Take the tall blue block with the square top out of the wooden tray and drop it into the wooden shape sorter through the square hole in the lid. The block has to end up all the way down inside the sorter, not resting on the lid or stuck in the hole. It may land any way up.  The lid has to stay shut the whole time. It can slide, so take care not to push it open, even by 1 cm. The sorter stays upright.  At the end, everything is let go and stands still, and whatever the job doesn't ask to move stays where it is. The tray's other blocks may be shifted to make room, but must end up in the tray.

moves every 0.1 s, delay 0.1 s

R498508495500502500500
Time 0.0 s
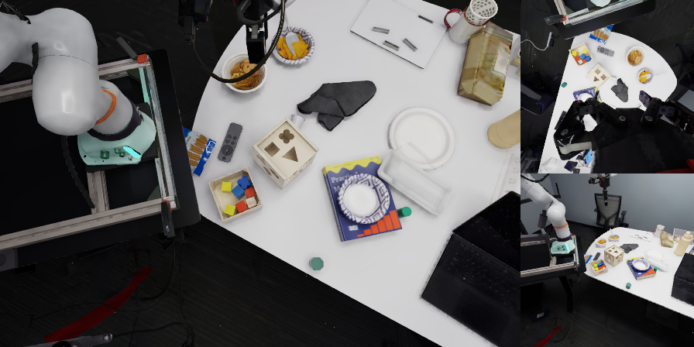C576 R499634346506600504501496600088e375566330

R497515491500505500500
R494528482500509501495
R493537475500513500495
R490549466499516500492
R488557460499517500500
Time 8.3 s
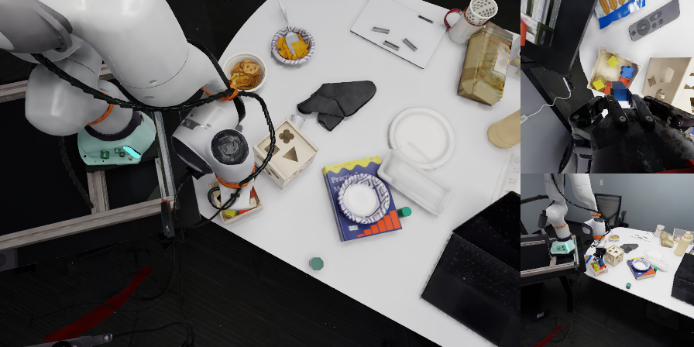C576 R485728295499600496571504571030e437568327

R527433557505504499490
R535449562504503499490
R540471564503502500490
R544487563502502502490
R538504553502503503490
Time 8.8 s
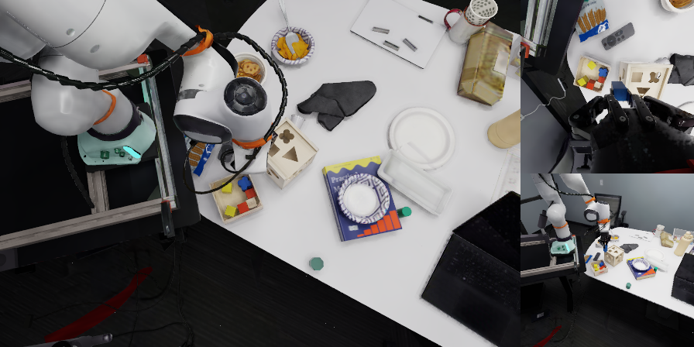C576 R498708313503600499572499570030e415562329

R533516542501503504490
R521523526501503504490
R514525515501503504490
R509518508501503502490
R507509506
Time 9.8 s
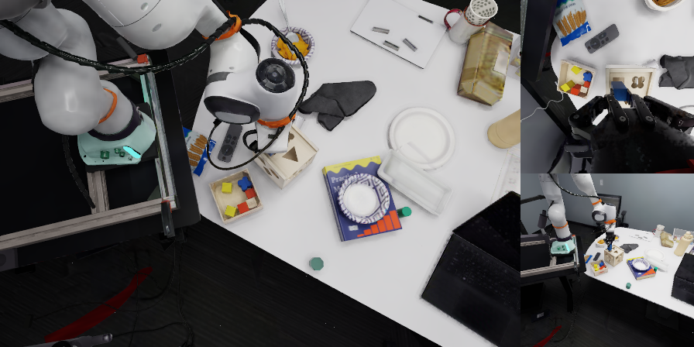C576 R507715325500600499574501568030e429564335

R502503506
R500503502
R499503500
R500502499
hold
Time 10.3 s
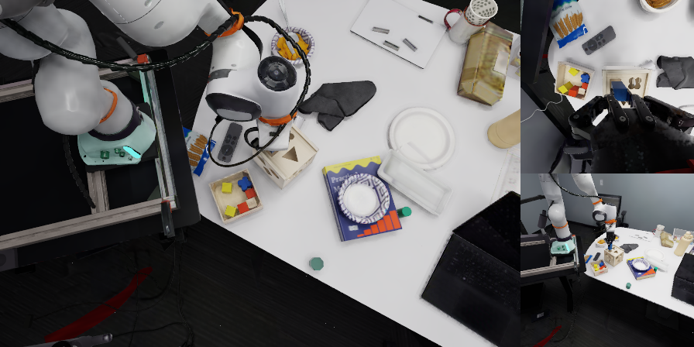C576 R507715327500600500574500567030e430564335

hold
hold
hold
hold
hold
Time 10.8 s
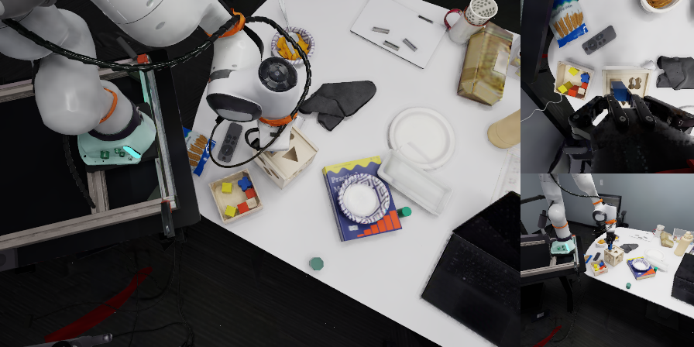C576 R507715326500600500574500568030e430565336

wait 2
R500503500
R500506500500499500490
R500507500
R501509500
R502510500
R502510500
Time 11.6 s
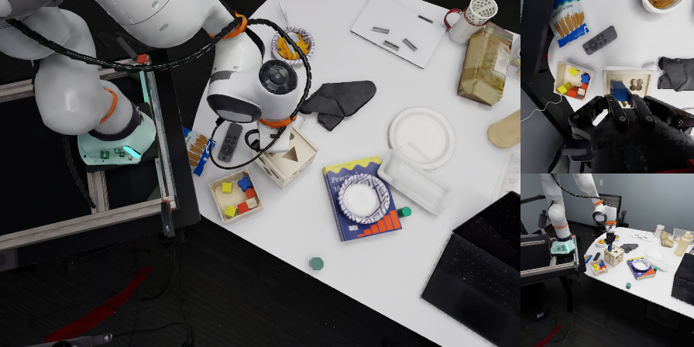C576 R507717326499600500573500568030e432565336

R502507500
R502504500
R502502500
R502500500
hold
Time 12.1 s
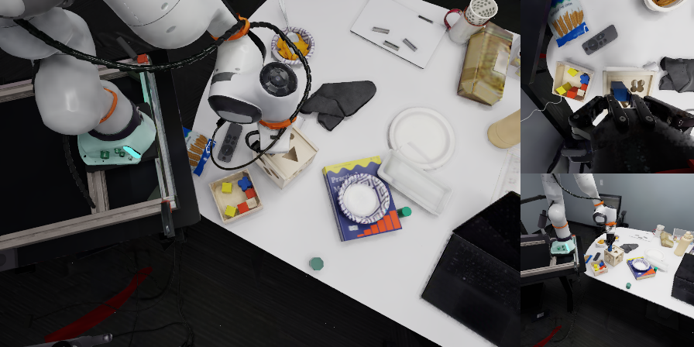C576 R507719326499600500573500568030e434566337

hold
hold
hold
hold
R499501499
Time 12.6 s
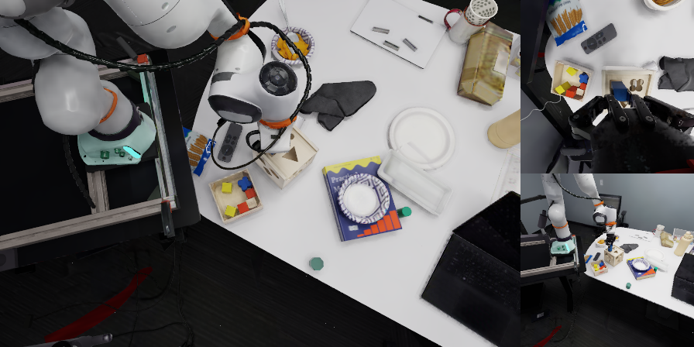C576 R508719327500600500573500569030e434566337

R499502499
R499502500
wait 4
R499502499
R499505499
R499507500
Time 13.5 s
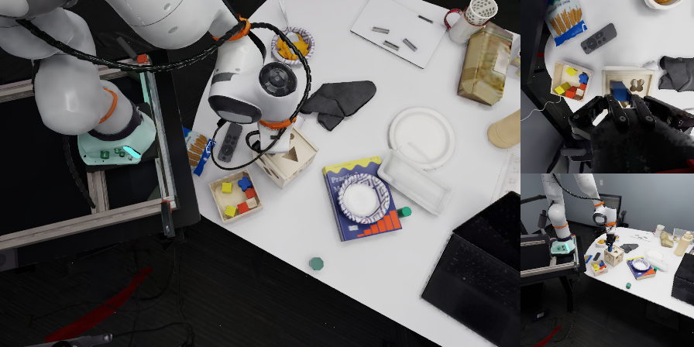C576 R508720326500600500573500568030e435566337

R499509500
R499507500
R499505500
R500502500
hold
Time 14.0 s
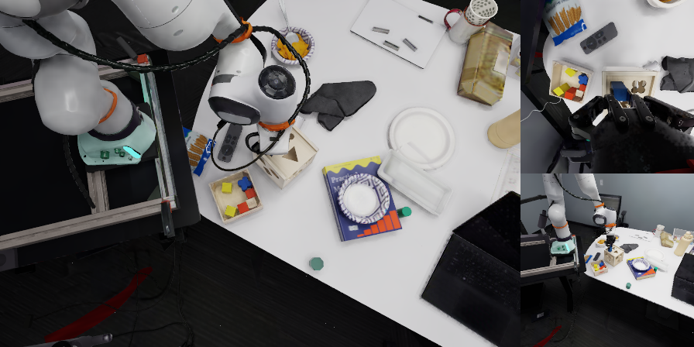C576 R507722326500600500573500568030e437567337

hold
hold
R501499500500499500514
R501499500500499500513
R501499500500500500513
R501499500500500500507
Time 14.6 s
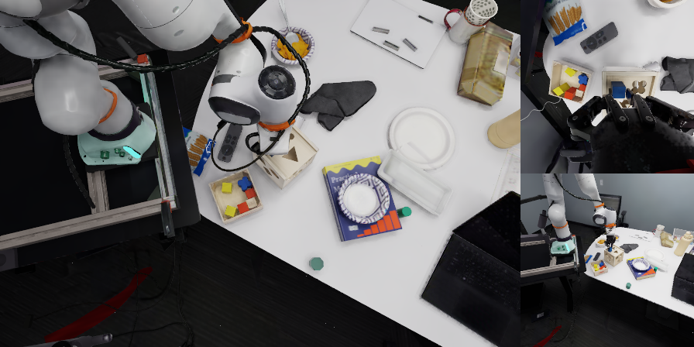C576 R507722326500600500573500569039e437567338

hold
hold
hold
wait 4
R499490500500500501518
R499480500500500501518
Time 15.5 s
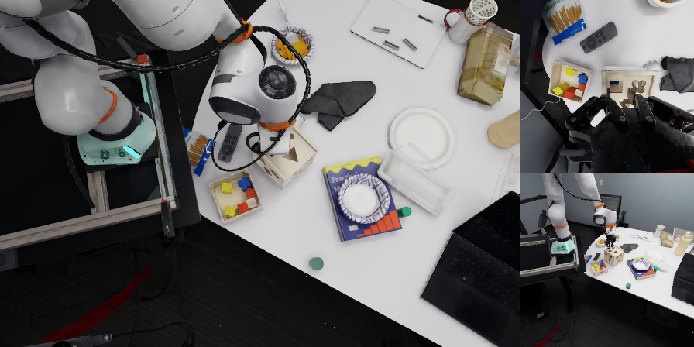C576 R508722326500600500573500569044e436567337

R498463500500500501534
R497448499500501501524
R495445500500501501525
R494447501500502501515
R492464501500502501507
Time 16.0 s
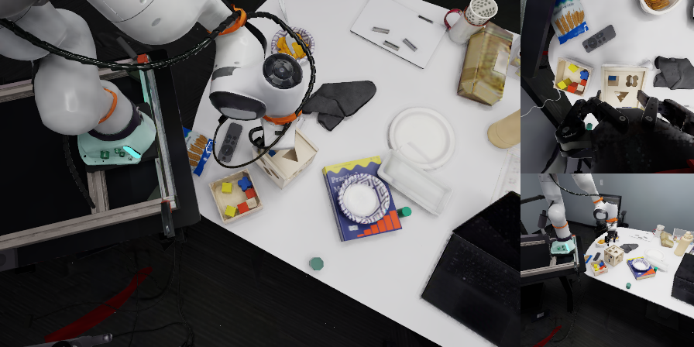C576 R509710326501600500571499570085e428564335

R491480500
R491492498
R490499498498502502500
R490501498498502502500
R490501498498502502500
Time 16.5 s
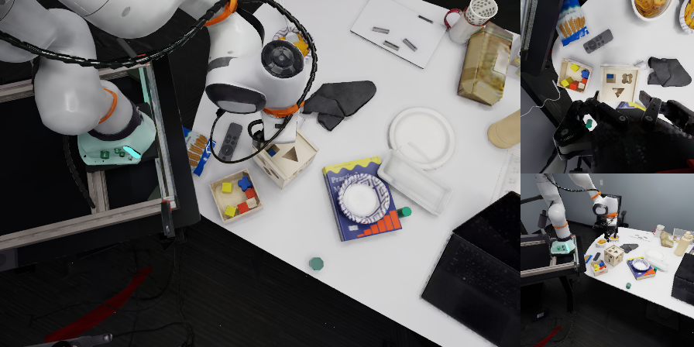C576 R510703327501600501572498570088e419562333

R492499499
R495495500
R497494502
R499495502
R499497503
